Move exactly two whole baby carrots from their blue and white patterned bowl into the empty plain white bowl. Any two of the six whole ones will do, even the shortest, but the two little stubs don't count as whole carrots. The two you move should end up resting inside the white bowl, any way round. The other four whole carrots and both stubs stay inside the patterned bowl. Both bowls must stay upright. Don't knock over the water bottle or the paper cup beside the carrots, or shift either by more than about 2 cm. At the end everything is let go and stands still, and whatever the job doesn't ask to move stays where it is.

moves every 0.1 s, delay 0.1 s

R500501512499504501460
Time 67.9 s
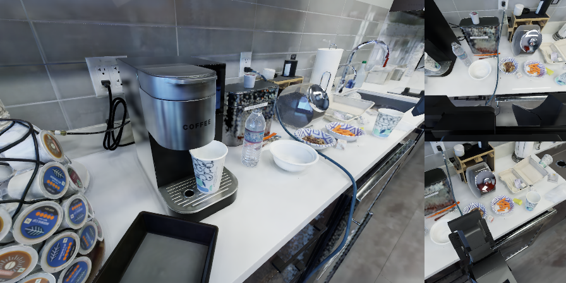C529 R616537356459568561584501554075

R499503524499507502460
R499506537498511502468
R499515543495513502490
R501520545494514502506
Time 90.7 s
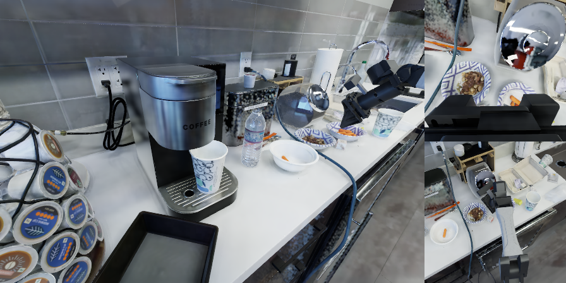C529 R631578425459574554567484573033

R521489509507489495500
R518489507507490496500
R518489507507490496500
R516490506506492497500
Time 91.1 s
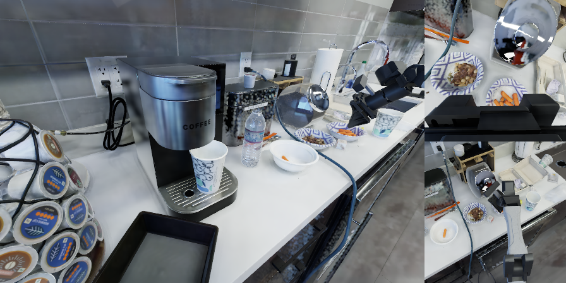C529 R639578428457574553558478578033

R513490505505494498500
R511490504504495498500
R509489503504495498500
R509489504504496498500
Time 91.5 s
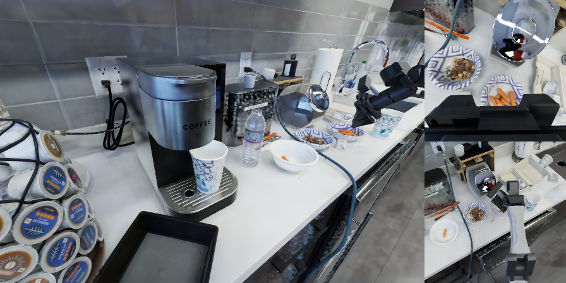C529 R643578428456574552554475580033

R511489504504496498500
R511490504505497499500
R511490504505496499500
R509491502503497499500
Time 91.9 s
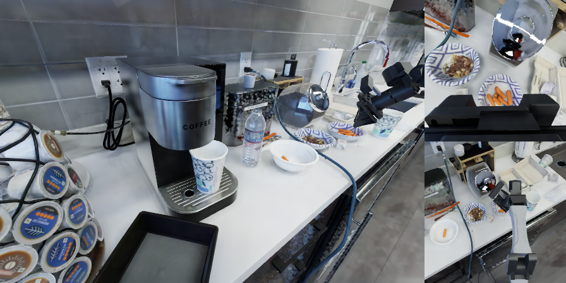C529 R645578430456573552552473581033

R506490500503498499500
R503489501503498499500
R501489501503499499500
R501490500
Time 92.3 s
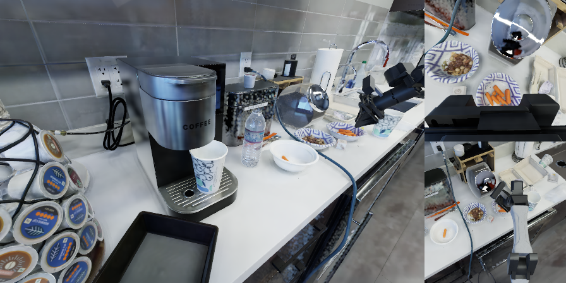C529 R647578430456573552551473582033

R501490500
R501490500
R501490500
R501490500
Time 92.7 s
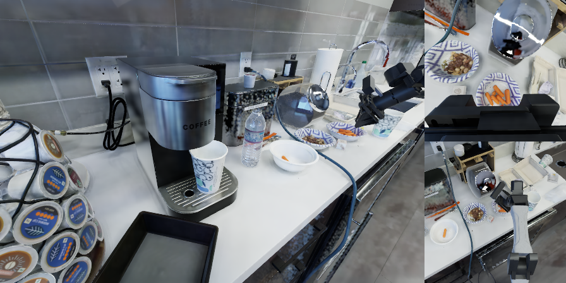C529 R647578430456573552550472582033

R501490500
R501491500
R501492500
R501493500
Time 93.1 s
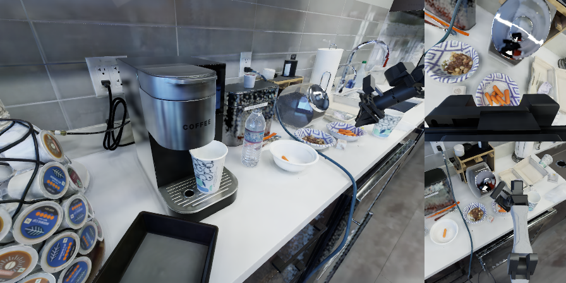C529 R647578430456573552550472582033

R501493500
R501495499
R501496499
R501497499
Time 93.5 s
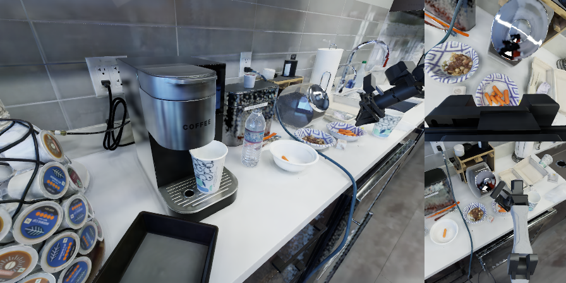C529 R647577430456573553550471582033

R501497499
R501497499
R501498499
hold
R500503500
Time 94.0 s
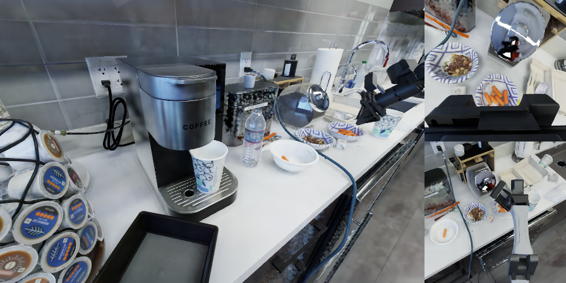C529 R647575430456572554550470581033

R500505500
R500505500
R500505500
R500505500
R493509509502495503500
R485514518506490505500
R478520525509485507500
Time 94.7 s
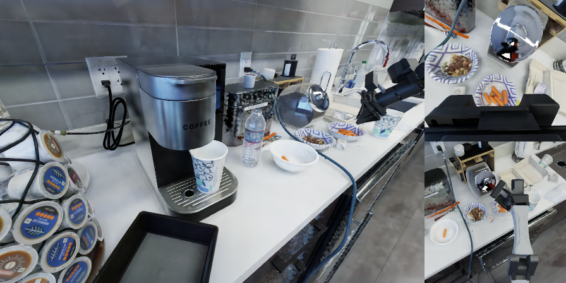C529 R647574431455570555549468581033

R474532524507483508500
R476549518500484507500
R480559511496487506500
R486549508495491504500
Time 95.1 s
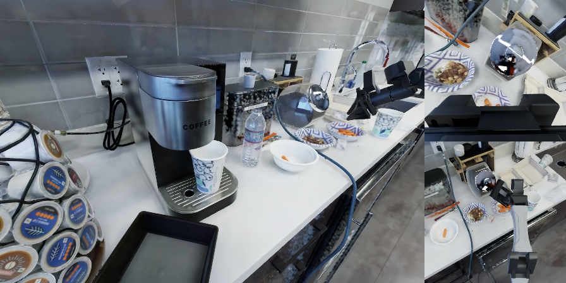C529 R640578439442560555540461583033

R491538504495494503500
R493532502495496502500
R495530503496497502500
R496529502496498501500
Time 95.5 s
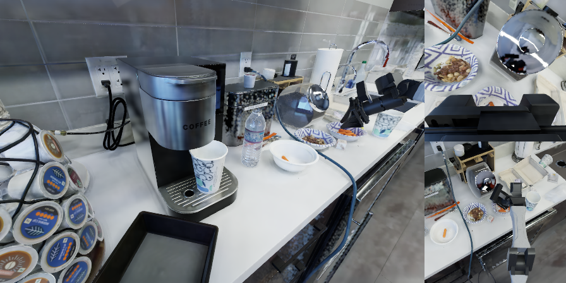C529 R639584439440561552537464586033

R496531502495498501500
R496533502495498501500
R496535502495498501500
R496533501495498501500
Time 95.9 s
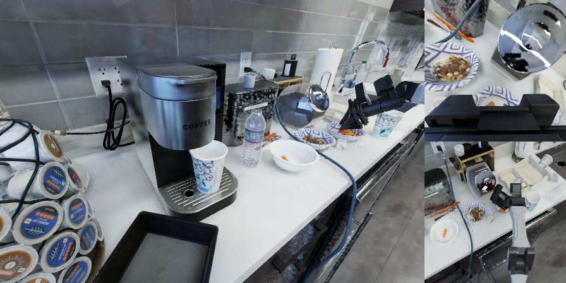C529 R639586440440561551537465586033

R496533501495498501500
R496534500494498501500
R496533500494498501500
R496531501495498501500
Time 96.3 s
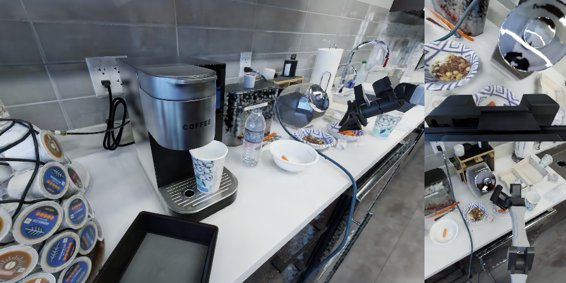C529 R639588440440562550537466586033

R496525501496498502500
R496521501497498502500
R496521501497498502500
R497519501497499501500
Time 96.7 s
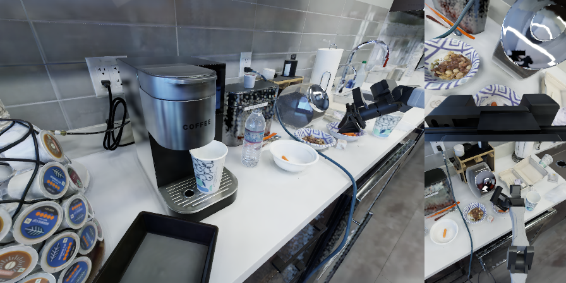C529 R639591439439562549537468587033

R498513501
R499504502
R499504502
R500505501
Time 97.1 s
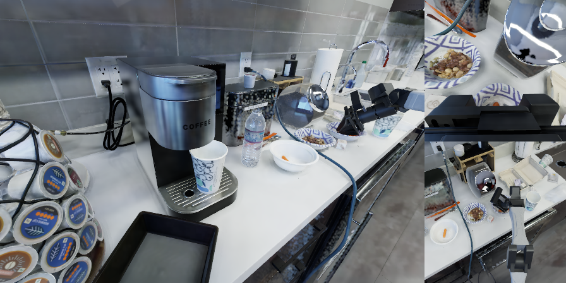C529 R638594440438562547536469588033

R500505500
R500505500
R500505499
R501504499
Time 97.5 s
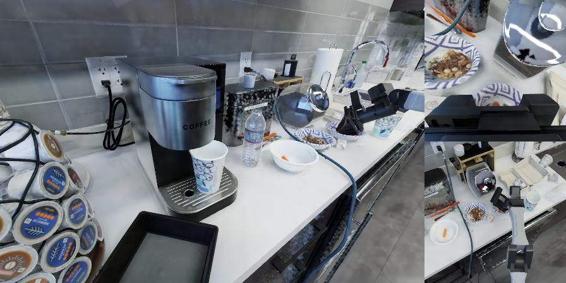C529 R638594440438562547536469588033

R501504499499500499495
R501504499499500499495
R501504500499500499492
R501503500499501499492
R501503499499501500492
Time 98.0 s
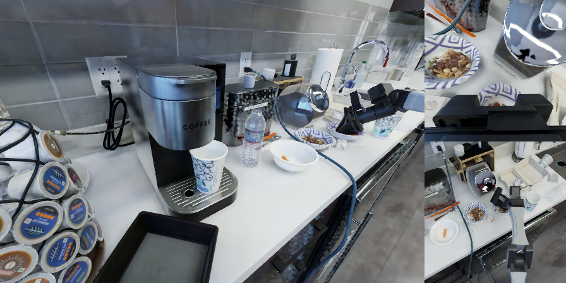C529 R638594440437562547536469588022

R502502498499501500492
R501502498499501500495
R501502497498501500493
R501502497498501500495
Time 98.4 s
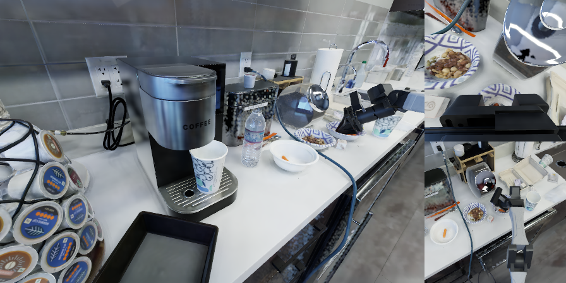C529 R638594441437562548536468588017

R501502498499501500495
R500491498501500500506
R500480498502500500500
R500463497506500500500
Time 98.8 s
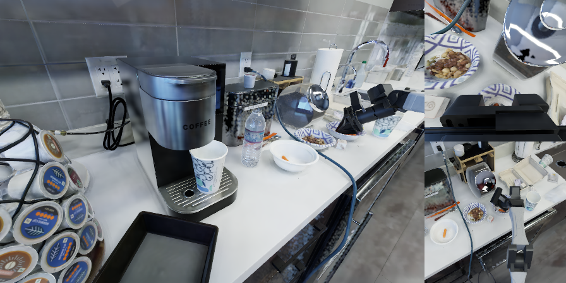C529 R638594441437562548536468588016

R500446498509500500500
R501433497512501501500
R500419498515500501500
R498422499515499502500
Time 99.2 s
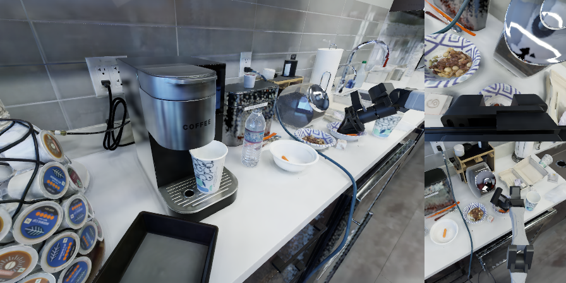C529 R639593439439563548536468588015

R497429501514499502500
R497439501512499502500
R497445501511499502500
R497445502512499502500
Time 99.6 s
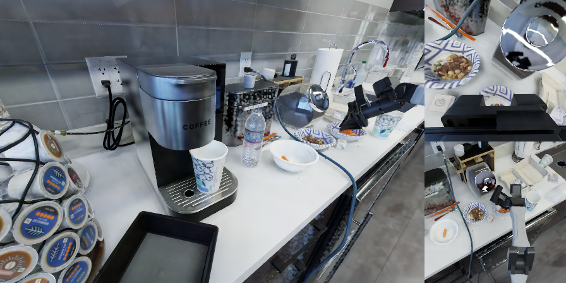C529 R639588439440562550536466587015

R497445502512499502500
R497448502511499502500
R497457502510499502500
R497474500506499502500
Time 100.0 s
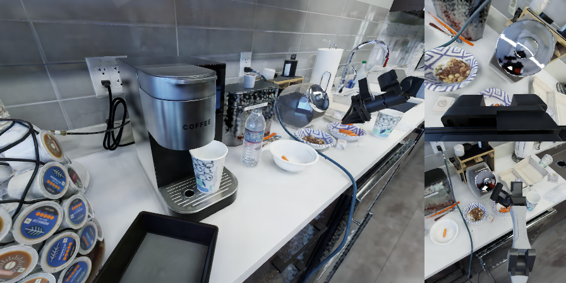C529 R639575440439557555537458583015

R497495499
R498513498497499501500
R499519500496499500500
R500519500496499500500
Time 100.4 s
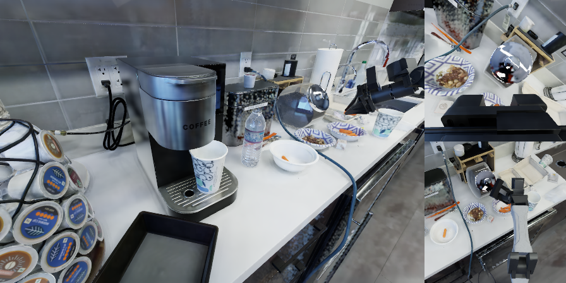C529 R639569440438553558537455581015

R500517500496500500500
R500517500496500500500
R500517500496500500500
R500516500496500500500
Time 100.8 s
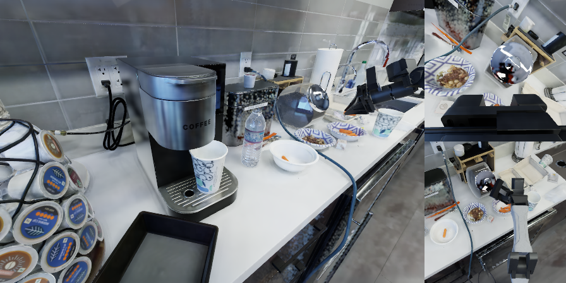C529 R638570440438553557537455582015

R500514500497500500500
R500508500
hold
R500497501
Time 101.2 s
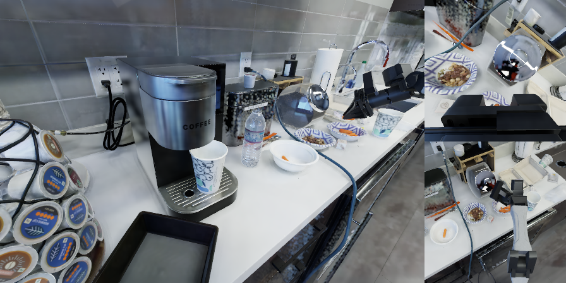C529 R638574439438556555536459583015

R500497501
R500497501
R500497501
R500496501
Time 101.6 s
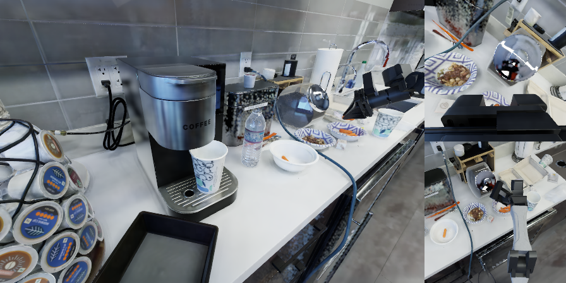C529 R638574439438556555536458583015

R500497501
R489496497499501500500
R477496493498501500500
R467496489496502500500
R458494485495502500500
R457487483496503500500
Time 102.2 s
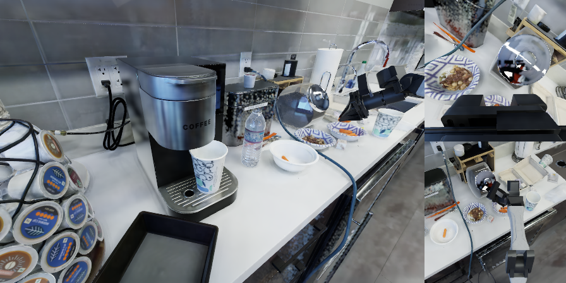C529 R632577438437557553537462585015

R461484482497505500500
R467481480497506499500
R469473480499507499500
R468467479501507500500
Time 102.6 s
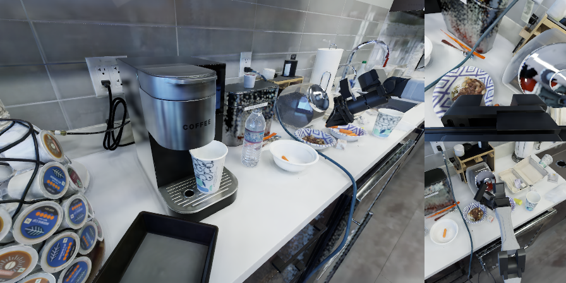C529 R617581432438562548538470588015

R468466478501507501500
R468468477501506501500
R469471477500506501500
R470473476500507501500
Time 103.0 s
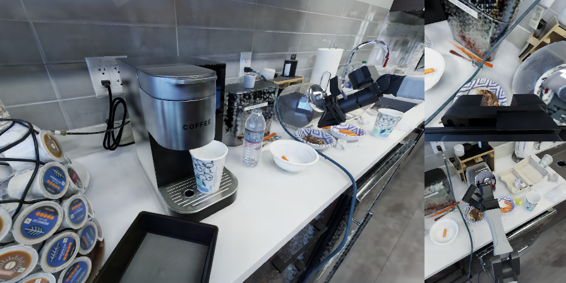C529 R603578425440564547541474587015

R470473475500507501500
R471472474500507501500
R471471474501507501500
R473470473501507502500
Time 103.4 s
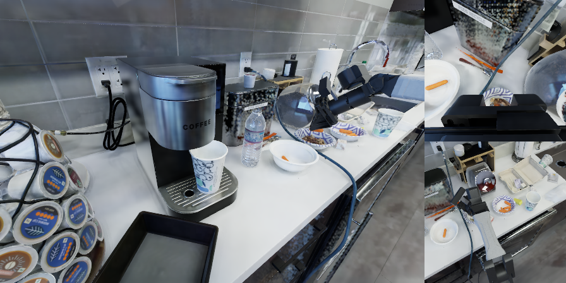C529 R591578417441566546544478587015

R474471472501508502500
R475471471502508502500
R475471471502508503500
R476472469501507503500
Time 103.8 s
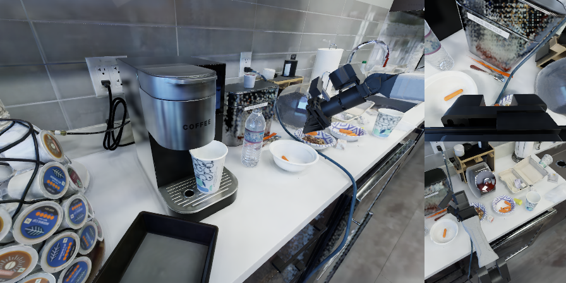C529 R582577409443567547547480586015

R476472469501507503500
R477476469501508503500
R478480469501508502500
R481491472499507501500
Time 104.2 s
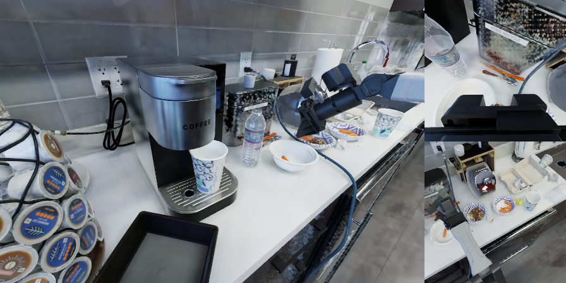C529 R572577398444568546550483585015

R483499476498507500500
R491506485498506499500
R496510493499506498500
R500513498499505497500
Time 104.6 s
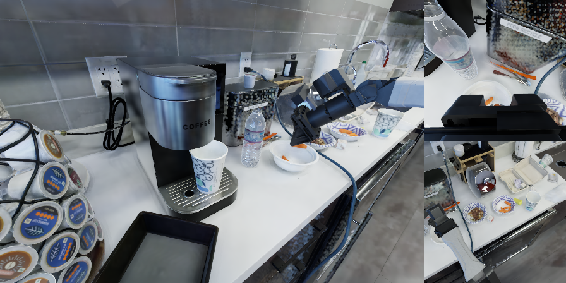C529 R565580391446571545553487584015

R501515500498503496500
R501519500498502496500
R500520500498501496500
R500518499498501496500
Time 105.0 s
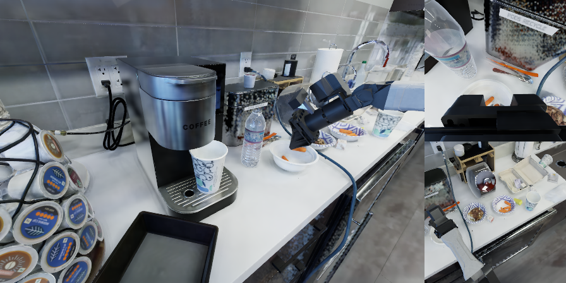C529 R565584391448573545555487583015

R500514499499501496500
R500514499499501496500
R500514499499501497500
R500514499499501497500
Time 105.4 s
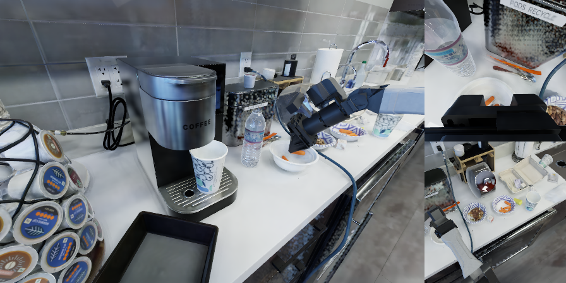C529 R566587391450574545555488583015

R500513499499501497500
R500512499499501497500
R500510499499501497500
R500508499499501497515
